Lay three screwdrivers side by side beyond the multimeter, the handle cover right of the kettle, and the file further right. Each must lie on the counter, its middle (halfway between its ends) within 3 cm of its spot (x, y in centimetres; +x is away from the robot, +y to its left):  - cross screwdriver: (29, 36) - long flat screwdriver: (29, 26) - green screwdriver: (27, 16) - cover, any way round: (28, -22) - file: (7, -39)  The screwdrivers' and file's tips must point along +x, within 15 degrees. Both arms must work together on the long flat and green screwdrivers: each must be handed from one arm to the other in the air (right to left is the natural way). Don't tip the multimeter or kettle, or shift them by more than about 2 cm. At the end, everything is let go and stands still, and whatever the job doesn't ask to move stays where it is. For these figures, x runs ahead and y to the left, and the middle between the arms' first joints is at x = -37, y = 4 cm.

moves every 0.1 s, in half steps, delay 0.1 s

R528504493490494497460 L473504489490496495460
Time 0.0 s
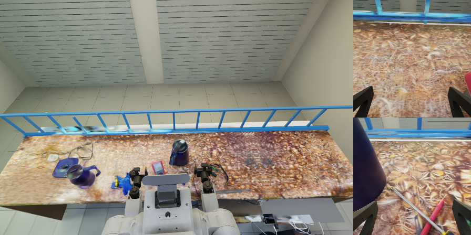C551 R543813381494537593600500506089e548802222 L422812374497535594600501502089e433802215

R551506491482488497460 L445506473480494491460
R552500495488490493460 L449500477484494495472
R548498494488490493481 L457496478486494495492
R541506488482484497500 L455506472480494491500
R555506489480486497500 L438504469478492491500
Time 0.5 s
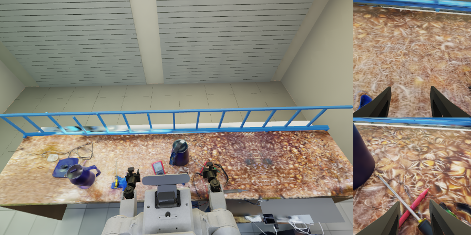C551 R554815378488549586599499514035e560801223 L412814370496548588600497507046e431802216

R573502492482488491500 L433502471478492493500e472502505
R559506489480484495500 L441502471479494489500e466502508
R555508489480484495500 L441500475480494491500
R561510487478484493500e609460516 L433498475480492493500
R567510487478486493500e615452518 L439500473478492491500
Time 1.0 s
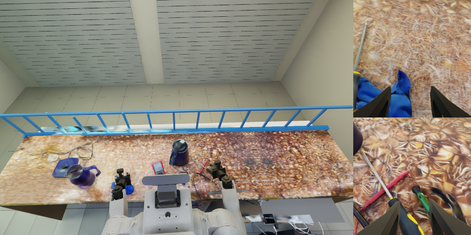C551 R570816375482563575597498525035e580797227 L394816361493564576598491516047e424802217

R563512485478484493500e613446518 L440504469476496491500e303440472
R565510487480486493500e601446517 L428510462472494495500e289420471
R553508491484488495500 L430512460472496493500e307416476
R536508492486490497500 L430510462472494495500e327418483
R524506493490492497500 L436510465474496495500e354424489
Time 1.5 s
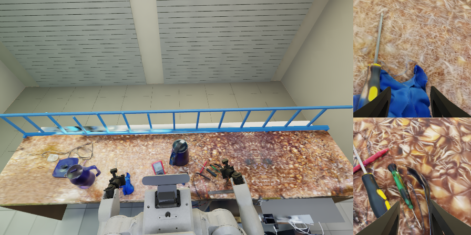C551 R586817373479576562593497535035e604785231 L385815358495573568597486522047e398794214

R518506493492494498500e550462509 L449508471478496495500e382434494
R514506493492494500500e548462506 L459506478484498497500e410444495
R514506493492494498500 L473504485490500499500e436456497
R512504497496496500500 L483506487492500500500
R510504497496496500500 L489508487492498498500
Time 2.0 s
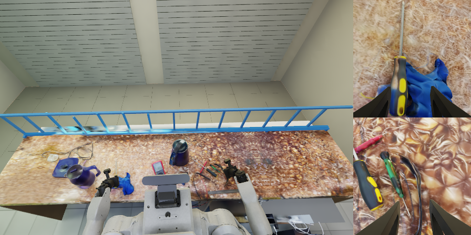C551 R590818371478580556592498539035e613778233 L376815354495579561596486525047e379783213

R510506495494496500500e538464508 L489506489494498498500e456464498
R508504496e542460508 L490504493e442452497
R504502498 L490502493e450458497
L494506492
R494504498 L502506494
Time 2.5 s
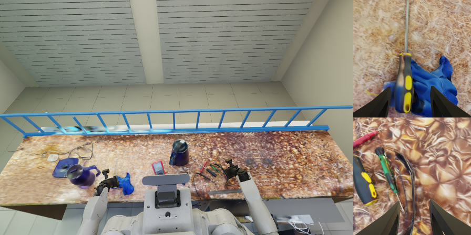C551 R593818371478581554591498540035e619773234 L373816353495581558595486526047e371777213

R494504498 L504504496
R496504500 L502504496
L502504496
hold
hold
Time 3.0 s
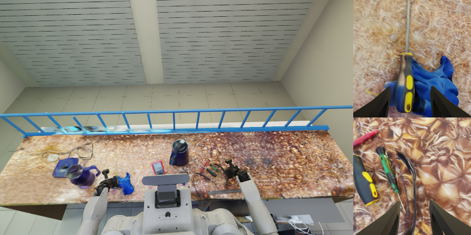C551 R593819371477581554591499541035e618773234 L374816353496581558595486527047e371777213

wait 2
R498524508 L498524498498502500500
R497544516498504500500 L498544496
R499538514 L496542494498504500500e450454501
R503524516e511494515 L494534496e440444505
R505522514e519486515 L494528500e443448509
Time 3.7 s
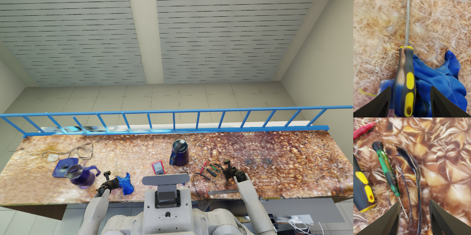C551 R591826373477581554592500538035e617775236 L375824352498581558595484526047e368774212

R503526510 L492526500
R506520508500502498500 L498524498500504502500
R502516506 L500518500e482482507
R502512504e516484509 L496516500e480482509
R504512504e524478509 L496512500
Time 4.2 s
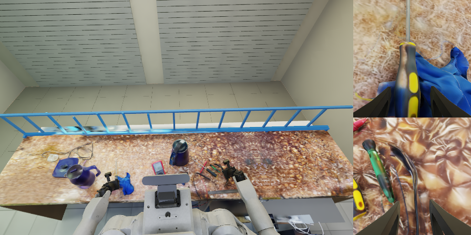C551 R591831374478581554592500538035e619774238 L374829352497581558596486524047e362768214

R504512502 L498512502
R506514502 L500516500
R504514502 L498514502
R502508500e512488505 L496504504e490492507
R504500502e514486505 L498498506e490494507
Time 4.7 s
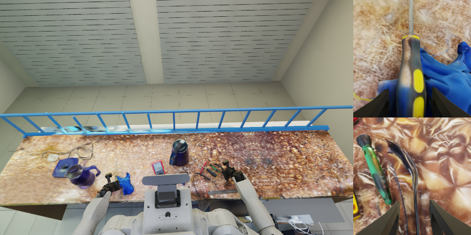C551 R591835374478581554593500538035e621772240 L374833351497582558596486524047e360767214

R504498502 L500496504
L498498504
hold
hold
hold
R500500500500500500465 L500500500500500500460
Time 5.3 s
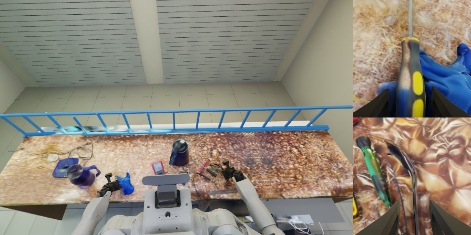C551 R591834375478582553592500539035e623770241 L374832351497581558596487523047e359766215

R500500500500500500465 L500500500500500500460
R500500500500500500478 L500498500500500500467
R500500500500500500495 L500500500500500500470
R502500500500502500495 L500500500500500500470
R502500500500502500495 L500500500500500500470
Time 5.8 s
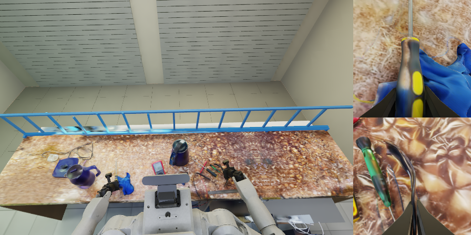C551 R591834375478581554592500539005e623770240 L374832351497581558596486523031e359766215

R500480500 L500478500
R500458500 L500458500
R498440498 L500436502
R494432500e532458502 L506430502
R494436498e538450506 L508436498
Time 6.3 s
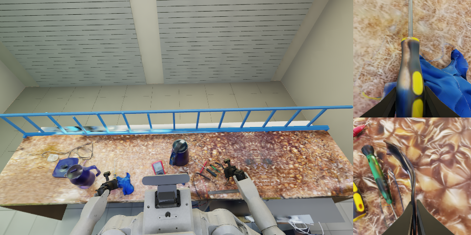C551 R592826375479581554593500537005e624769240 L373824352497582558596487524031e358765214

R498442496 L508442498e486480497
R500464498 L504466496e488482499
R492492496e506490500 L504488496
R492506494
R496504494 L504500498
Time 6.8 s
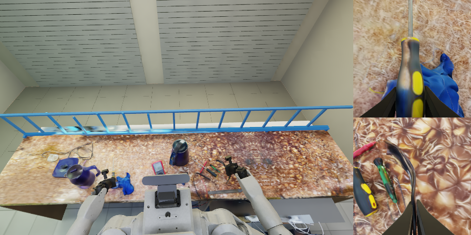C551 R591817375478582554593500538005e629762240 L373815352497582558596487524031e357762214

hold
hold
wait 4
R485498527 L511500523500502500490
R467498552 L522500545502504500490
R467490560e520492573 L521496551502506500490
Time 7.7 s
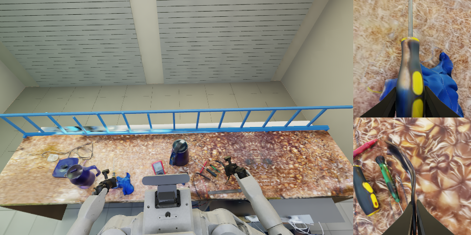C551 R589819377478582552593501538005e629762244 L377817353499582557597486522031e355762217

R470482571504498498495e526482583 L513486561504504500490e457484566
R472480577504496496495 L511490565504504502490e450476574
R470478585 L523494567504506502490
R471484565e510494575 L511488553504504504490
R463490566e508492583 L509486557506502502490e477492559
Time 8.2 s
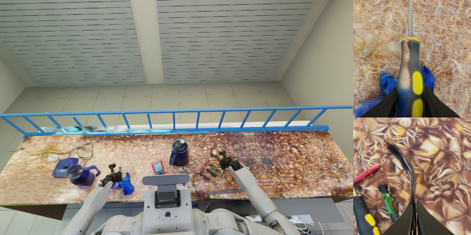C551 R581818390477582553592501538005e631763259 L384816366502581558597485517031e348762232

R466486574 L513494561504504502490e477492567
R471476593506500496495e487514589 L519498567502506502490
R468482574e492504578 L507486558506504502490
R458494574e488508583 L509486563506502502490
R458490584e477516589 L517498561504504502490e501514560
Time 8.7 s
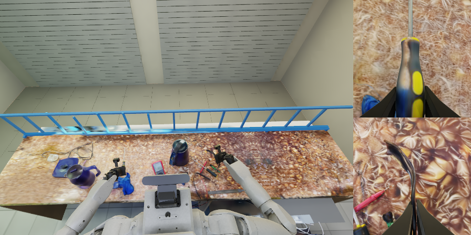C551 R575817400477582553592501540005e631764272 L387817376503580559598486514031e346763243

R457488596e469522597 L525504567504504500490e505518566
R464486584e476512585 L515494557
R455490588e469516589 L509490563506502500490
R451496590502498500495e463518592 L513496567506504502490e511520557
R449496598e455520596 L523508565504504500490e513520561
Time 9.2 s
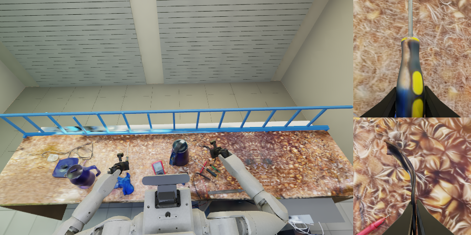C551 R568818412477582553592500540005e627766285 L392819387505579561599486510031e348768254

R456492582e466510582 L516502549
R454498584e462510582 L509500551504502500490
R454502584e458510582 L511512551504504502490
R454506582e454512578 L515522551e516516547
R459516566 L518532537502502498490e512512537
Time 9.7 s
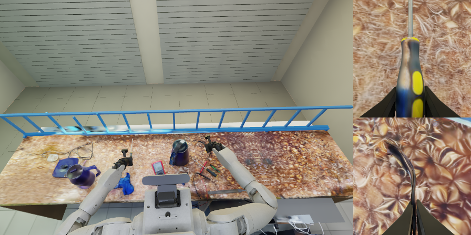C551 R559822428477582552592500540005e619769301 L398825398507579561599487506031e352773264

R468522546 L508526530
R479530527502498500495 L495518528
R487530517e493492526 L495518522
R489524511e499486522 L501518512
R495510514 L502516508e497496510
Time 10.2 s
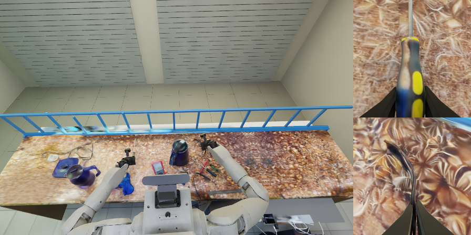C551 R552832433475582551591501542005e613771309 L400831402508578562599486504031e355776269

R505500516 L500514506e493492510
R501506510 L494508508
R496514504e503488512 L487502511
R494510504e505484514 L488500509
R498502504 L494502506
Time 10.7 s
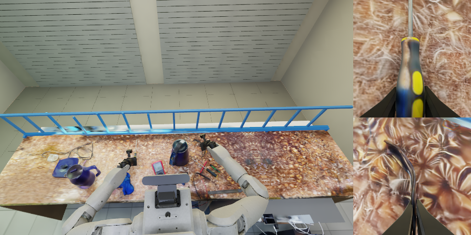C551 R551834435475581553591501541005e614769311 L401835402508578561599486504031e355776270

R506496508 L496504504
R506502504 L494506506
R502504502 L494506504
R500502502500500498525e507484510 L494504504500500500520
R500500502500500498525e509480512 L494500504500500500520
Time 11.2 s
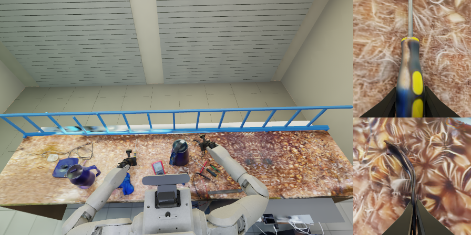C551 R552834435476581553591500541009e614768312 L401835403509578562599486504032e355776270

R504492506500500498520 L494500504500500502519
R507484512 L494500504
R504492508 L496500502
L494500502
R498504498 L496502500
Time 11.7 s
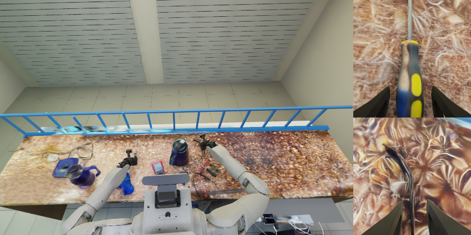C551 R552833436476581553591500541028e615766313 L401835403508578562599486504049e355776270

hold
hold
hold
hold
hold
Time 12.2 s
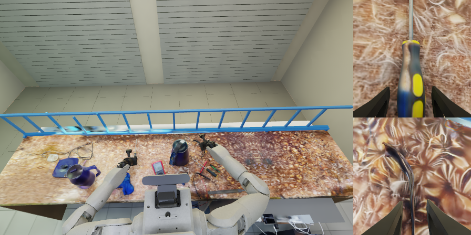C551 R552833436477581553591500541028e615766313 L401835403508578562599486504049e355776270

hold
R501470490500498500500 L496470500
R503440482498496500500 L494440500
R506438462496492498511 L492418502
R514450455498490496511 L488412503
R513470451496490496507 L492432498
R511488438494488496500e543452478 L496446498
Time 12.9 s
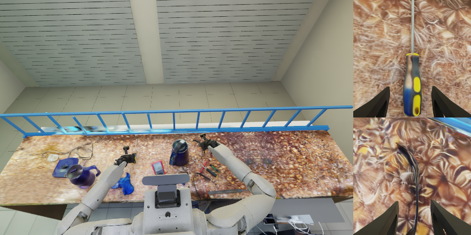C551 R553821429475583551588498547038e622759309 L398819404507578562599487505049e351771270

R510500426492486496500e545448474 L498458498e476468505
R512500419490484495500 L498458498e474464507
R516484459498490496500 L496466502
R516492457498490496500 L494478506
R507500438494486496500 L500494500
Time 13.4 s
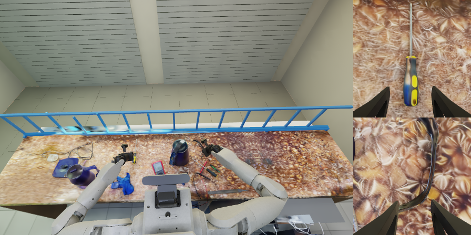C551 R555821414473586544583497556038e631749303 L397811403508578562599487505049e347765271

R502502418490484495500 L504500496e490484503
R511502442494490496500e525462479 L504500498e488480505
R515502445494490496500e525460479 L500496500
R511494440494486496500 L496488506
R509486434496484494500
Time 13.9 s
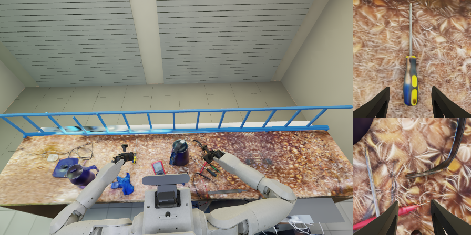C551 R556824398472590534576499564038e636743298 L398812403508578562599487504049e346763272

R512492453498490496500 L504504496
R510500452496492496500 L504506496
R506502454494490496500 Le490484505
R502502452494490498500 Le490482507
R506502458496492498500 L496494504
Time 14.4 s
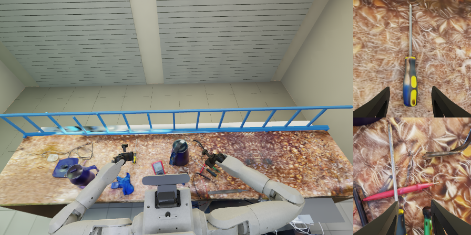C551 R557821387471591530570499572038e640736293 L398812403508578562599487504049e345762272

R510500468498494498500 L496494504
R505502480 L502504498
R501502484498498498500 L504508496
R501502484498498498500 L502506498
R499502480498496500500
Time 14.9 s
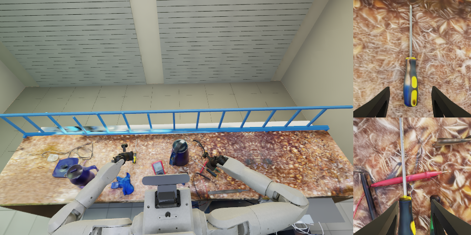C551 R558821381472592527567499574038e642733291 L398812403508578562599487504049e344761273

R503502480496496500500e506482498 L498498502e492486504
R505502480e506482498 Le492486504
R503494488500496498500
R500484504
R500492504
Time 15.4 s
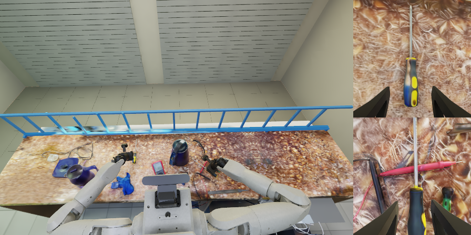C551 R559823376473593524565500576038e642731290 L398811403508578562599487504049e343759273

L502502498
hold
hold
hold
hold
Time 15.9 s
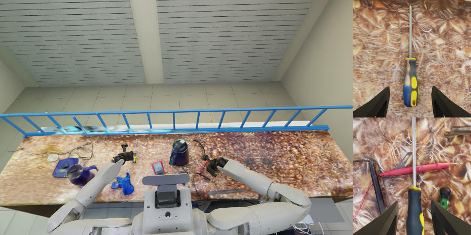C551 R559822376472593524565499576038e642731290 L398811403508578562599487504049e343759274

R500522500
R500542500
R502538500
R498538494
R500530500
R498528500
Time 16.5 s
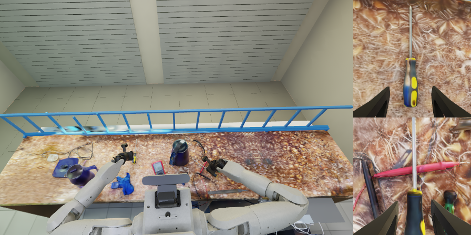C551 R559828377472593524564499576038e641734291 L398811403508578562599487504049e343759274

R500526500
R498520498
R500518498
R500516500
R500518498
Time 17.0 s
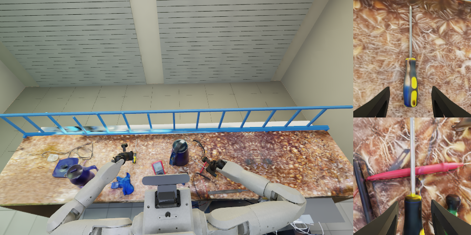C551 R559833378472593525564499576038e641736292 L398811403508578562599487504049e343759274

R500520496
R500516498
R500510498
R498506500
R500504498
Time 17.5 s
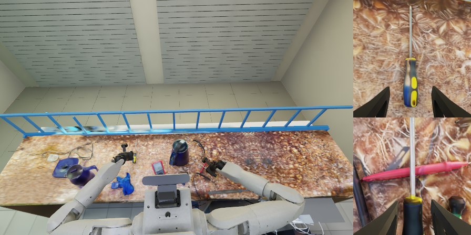C551 R559835377472593525565499576038e640737292 L398811403508578562599487504049e343759274

R500504498
R500504498
R500504498
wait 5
R500500500500500500461
R500500500500500500461
R500500500500500500475
R500500500500500500479
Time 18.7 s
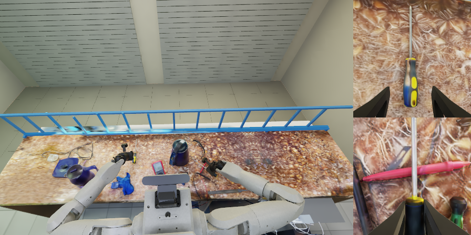C551 R559835377472593525565499576021e640736292 L398811403508578562599487504049e343759274

R500500500500500500479
R500500500500500500479
R500478500
R500458500
R500438500
R504424508
R503424512
R502430506
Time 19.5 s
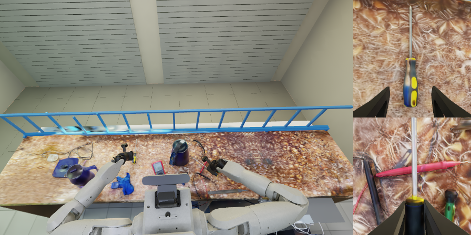C551 R559826376473593524565499576021e642733290 L398811403508578562599487504049e343759274

R500458502
R500480502
R500494502
R498496502
R498496502
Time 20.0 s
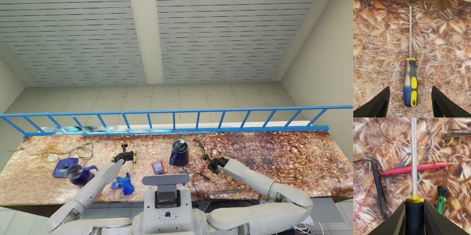C551 R559819376473593524565499576021e643729289 L398811403508578562599487504049e343759273

R498496502
R498496502
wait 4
R496468500497502512490 L528480495505502488506
R494436500495504522490 L556458493509504476506
R500404508494506530490 L581440488512508467500
R505392510496506532490 L587440482512510465500
R502390506494506534490 L587442480512510465500
R500392502494506532490 L589442481514510465500
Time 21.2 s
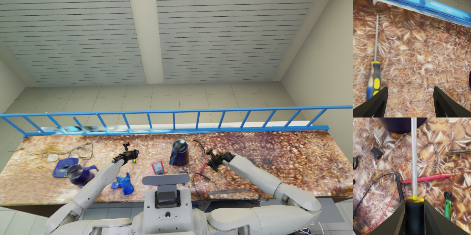C551 R556798376449584519564522573021e646720283 L416797402531566569592461496054e343759271

R500392504494506534490 L589440483514510465500e517532485
R498392504494506534490 L591438483512510465500e525542487
R496396506494506534490 L597440481512510461500
R492398508494506534490 L597442479512510461500
R473410513492504534490 L591440481512508463500
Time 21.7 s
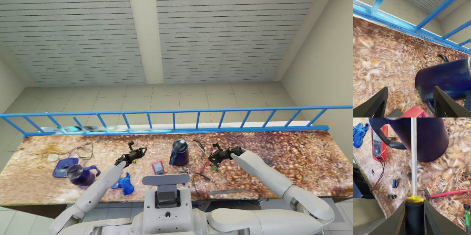C551 R553774376428568517558544568021e647713278 L435782399553546572577438483054e347765269

R459422518494506534490 L591436485512510463500
R445442521494504530490 L583440486512508467500
R437460521495502528490 L571450488510506470500e548556500
R439468521495502524490 L561454489509506474500e546552500
R437468521495502524490 L563460483509508474500
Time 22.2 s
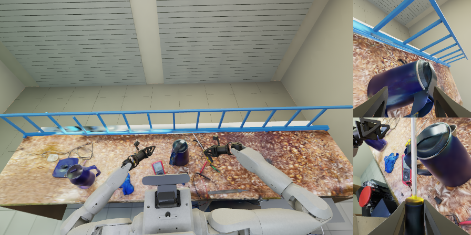C551 R540758381412546516545564562021e647715282 L455767396568520571553420471054e356777270

R435466523497502524490 L565464477509506474500
R437468523497502526490 L563468475509506474500
R435470521495502526490 L568474469507508474500
R435470523495504526490 L566476467507506474500
R435470523495504524490e478554539 L562476467509506474500e559548481
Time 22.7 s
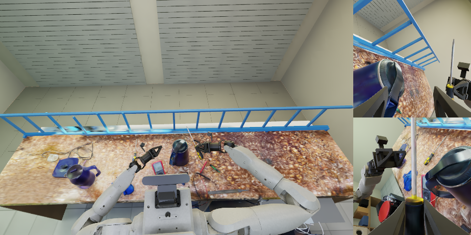C551 R527751386406529517534574559021e644723291 L468759391573501568536415463054e366786269

R435470521495502524490e476558541 L564478463509506474500e563550479
R431474521493502528490e472564543 L566480463507506472500
R427488516491502528490 L566480461507506474500
R437492511491500522490 L556478467507506476500
R453484510495500518490 L545482474507504480500
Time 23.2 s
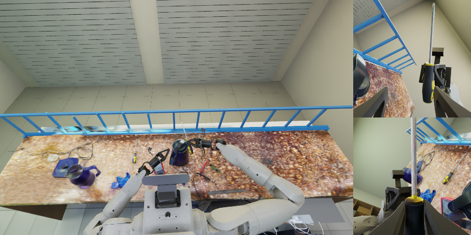C551 R512743392402510519519581555021e638734300 L484754382575480563515412454054e378796266

R465482512497502514490 L537486480505504484500
R475484513497502510490 L529490483503502488500
R478488509498502508490 L523492487503502490500
R486492505500500506490 L512498493
R490492503500500506490e490520503 L510500495
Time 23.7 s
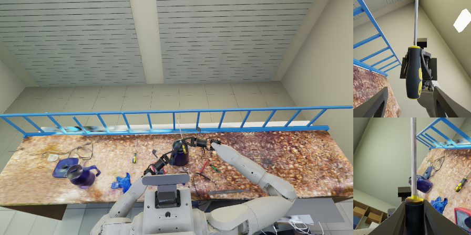C551 R504741393402502520512585552021e634740305 L491750378574469560504413450054e386800264

R490492503e490522503 L510500495500500496500
R486498503500502506490 L514498493502500494500e525512489
R484504501498500506490 L516498491502502494500e527514489
R486502501498500506490 L516502493500502494500
R490498503 L514500493
